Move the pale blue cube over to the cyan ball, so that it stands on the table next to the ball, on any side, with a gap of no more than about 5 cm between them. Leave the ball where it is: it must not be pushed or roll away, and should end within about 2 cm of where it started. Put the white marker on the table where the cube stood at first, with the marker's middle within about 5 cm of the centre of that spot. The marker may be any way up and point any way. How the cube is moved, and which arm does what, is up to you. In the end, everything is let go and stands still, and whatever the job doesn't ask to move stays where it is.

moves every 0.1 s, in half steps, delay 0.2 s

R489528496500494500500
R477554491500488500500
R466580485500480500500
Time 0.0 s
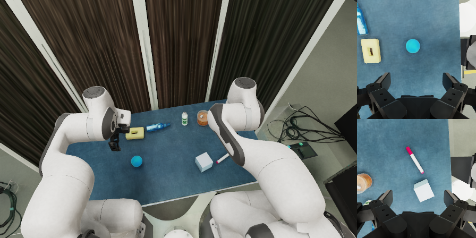C556 R558715370501600499506499400085e564628253 L434715362501600498505498400085e439629244

R459600482500478500500
R457608479498476502500
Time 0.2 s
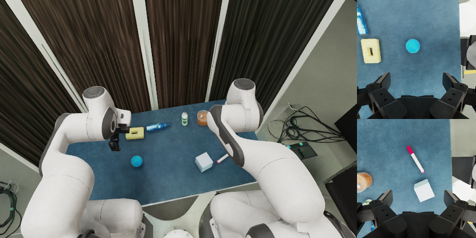C556 R557717370501600500509500400085e564628253 L434715362501600498505498400085e439629244

R457608479498476502500
R459606480498476502500
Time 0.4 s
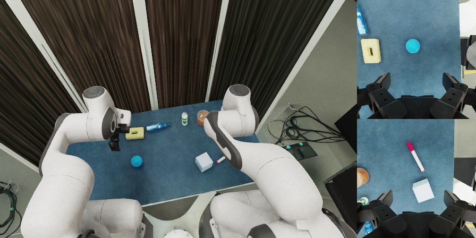C556 R554723369501600500514500401085e565628254 L434715362501600498505498400085e439629244

R457604481498478502500
R457604481497478504500
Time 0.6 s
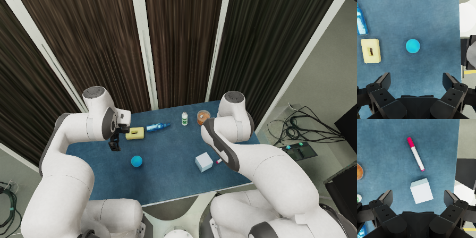C556 R551730368502600500520500402085e565627256 L434715362501600498505498400085e439629244

R455604481497478504500
R455604479497478504500
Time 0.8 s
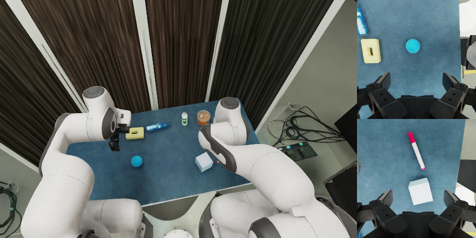C556 R549737367502600501525500403085e566626259 L434715362501600498505498400085e439629244

R455602479495478503500
R467578481495484503500
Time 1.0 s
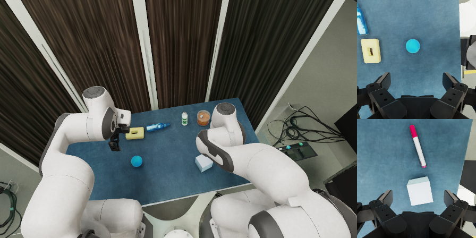C556 R546744366502600502531501405085e566625263 L434715362501600498505498400085e439629244

R471570484495486503500
R472564486497486504500
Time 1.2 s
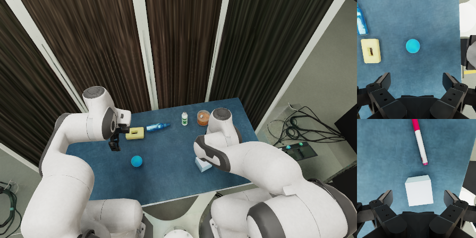C556 R543750365501600502536501407085e565623268 L434715362501600498505498400085e439629244

R472560486497486504500
R475558483498488502500
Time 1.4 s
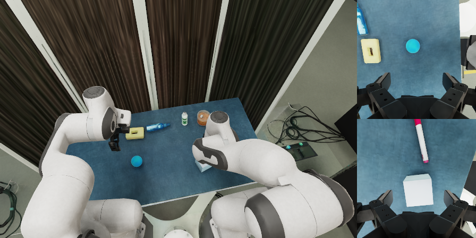C556 R541754364501600501539501408085e564622272 L434715362501600498505498400085e439629244

R479552484496490501500
R482544486496492501500
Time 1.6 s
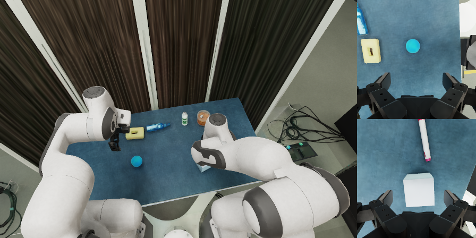C556 R540758364501600501542501409085e564621276 L434715362501600498505498400085e439629244

R484538487498494502500
R486532489498494502500
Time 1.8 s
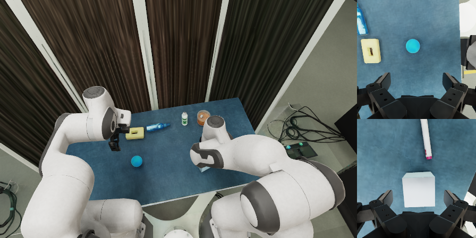C556 R538761364501600501544500410085e563621279 L434715362501600498505498400085e439629244

R488532487498494502500
R488532487497494504500
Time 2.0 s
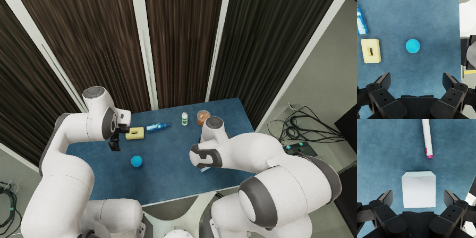C556 R538762363501600501545500411085e562621281 L434715362501600498505498400085e439629244

R488532487497494504500
R491528486
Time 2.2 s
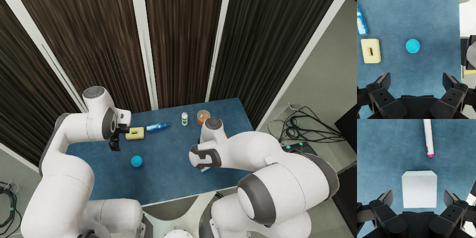C556 R537764363501600501546500411085e562621283 L434715362501600498505498400085e439629244

R492522486
R494518489
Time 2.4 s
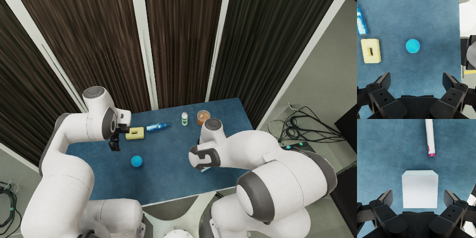C556 R536765363501600501547501412085e561621285 L434715362501600498505498400085e439629244

R496514489
R496514489
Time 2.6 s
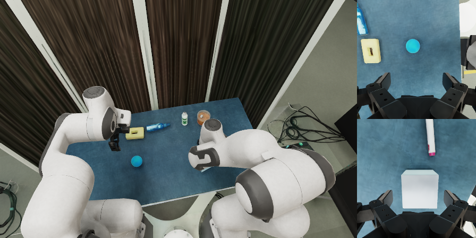C556 R536766363501600501548500412085e561621286 L434715362501600498505498400085e439629244

R496514489
R496512491
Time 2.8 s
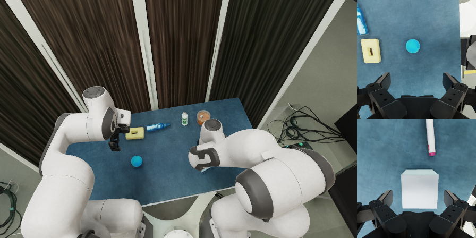C556 R536766363501600501548500412085e561621286 L434715362501600498505498400085e439629244

R497510493
R498506498
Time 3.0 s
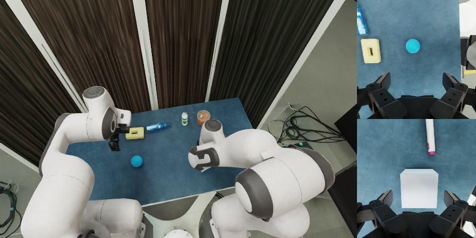C556 R536766362500600500548500412085e561621286 L434715362501600498505498400085e439629244

hold
hold
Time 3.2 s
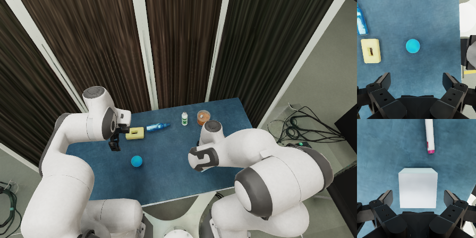C556 R536767362500600500548500412085e560621287 L434715362501600498505498400085e439629244

hold
hold
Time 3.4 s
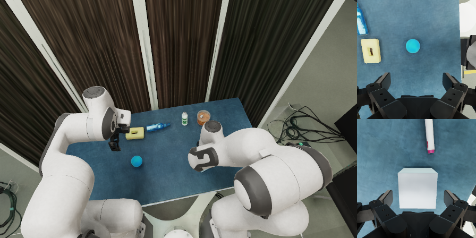C556 R536768361500600500548500412085e560621288 L434715362501600498505498400085e439629244

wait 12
R499506504
R498514508
R499524506
R499536504
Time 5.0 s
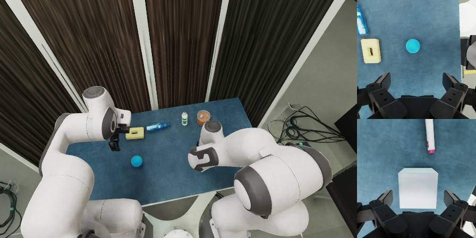C556 R536768362500600500548500412085e560621288 L434715362501600498505498400085e439629244

R500544500
R500546498
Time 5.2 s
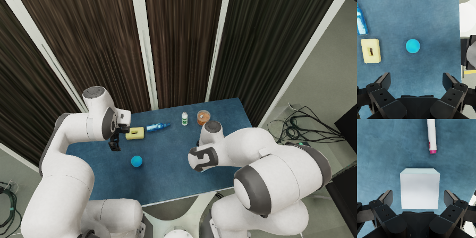C556 R535768363499600501548501412085e560621289 L434715362501600498505498400085e439629244

R500542498
R500538498
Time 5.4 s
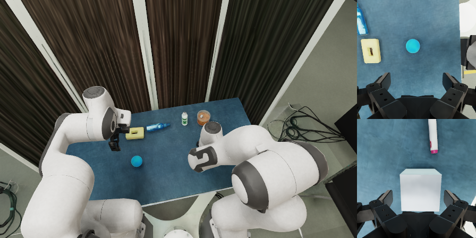C556 R535770363499600501548502412085e559621292 L434715362501600498505498400085e439629244

R502534498
R502530498
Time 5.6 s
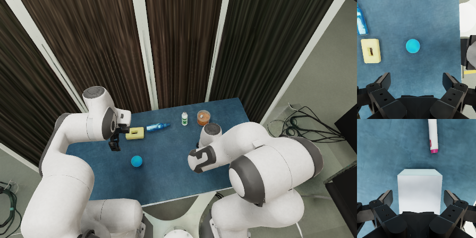C556 R535773362499600501548501412085e558621295 L434715362501600498505498400085e439629244

R502530498
R502524500
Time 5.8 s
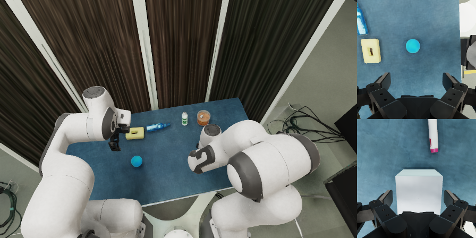C556 R535774362499600501548501412085e557621297 L434715362501600498505498400085e439629244

R502520500
R502514500
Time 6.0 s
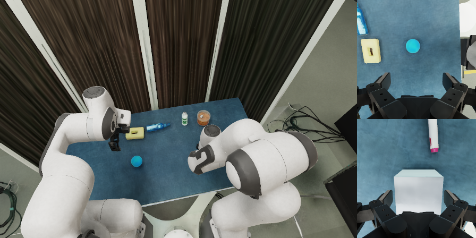C556 R535775362499600501548501412085e557621299 L434715362501600498505498400085e439629244

R502512502
R502510502
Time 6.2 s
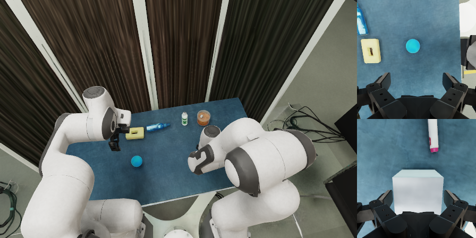C556 R535776362499600501548501412085e557622300 L434715362501600498505498400085e439629244

R502510502
R502510502
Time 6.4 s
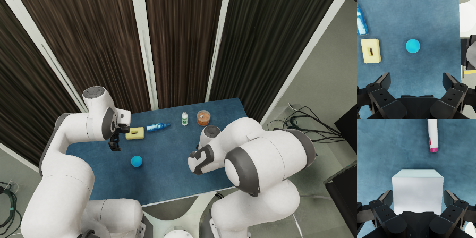C556 R535777361499600500548501412085e556622300 L434715362501600498505498400085e439629244

R502508502
R502506502
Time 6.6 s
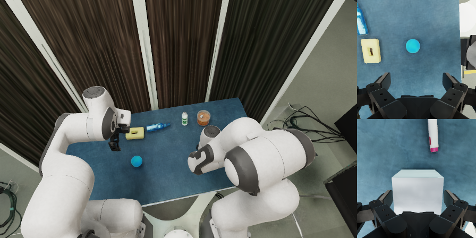C556 R535777361499600500548501412085e556622301 L434715362501600498505498400085e439629244

hold
hold
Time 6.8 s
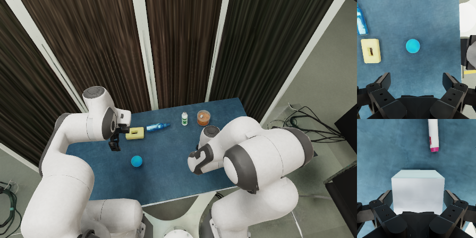C556 R535778362499600500548500412085e556622302 L434715362501600498505498400085e439629244

hold
hold
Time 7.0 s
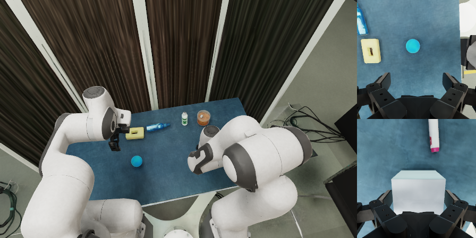C556 R535778362499600499548500412085e556622303 L434715362501600498505498400085e439629244

hold
hold
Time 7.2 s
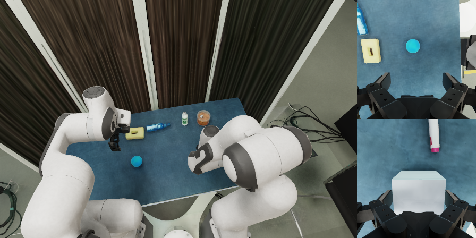C556 R535778362499600499548500412085e556622303 L434715362501600498505498400085e439629244

hold
hold
